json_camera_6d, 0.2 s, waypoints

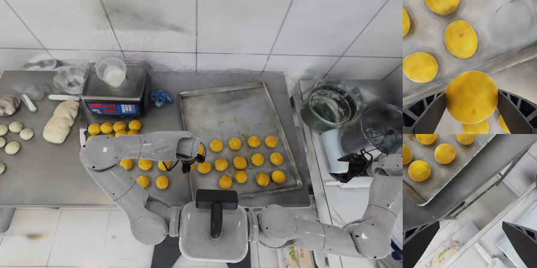R 659 166 1009, -34 11 93, 65 -69 32, 89. L -63 150 1056, -1 41 91, -21 89 -40, 66. Camera 1135, 1 -41 -91
{"right": {"position": [0.659, 0.166, 1.009], "rotation": [-0.678, -0.716, -0.166, 0.651, -0.690, 0.316], "gripper": 0.089}, "left": {"position": [-0.063, 0.150, 1.056], "rotation": [0.978, 0.196, -0.076, -0.210, 0.892, -0.400], "gripper": 0.066}}

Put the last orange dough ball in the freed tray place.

{"right": {"position": [0.659, 0.165, 1.009], "rotation": [-0.678, -0.717, -0.165, 0.652, -0.689, 0.315], "gripper": 0.090}, "left": {"position": [0.031, 0.224, 1.041], "rotation": [0.951, 0.287, -0.117, -0.309, 0.864, -0.398], "gripper": 0.064}}
